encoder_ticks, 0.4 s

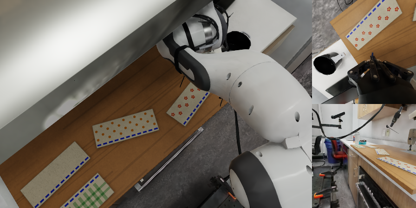R joints -12 27 -14 -92 5 118 4, 614 -281 114, -2 -2 -100, 51 86 -3, 6. Camera 325 141 907, 28 -26 -93, -68 -73 0
1911,2353,1886,997,2106,3391,2088,6

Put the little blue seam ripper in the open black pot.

1852,2384,1867,1051,2142,3370,2078,1
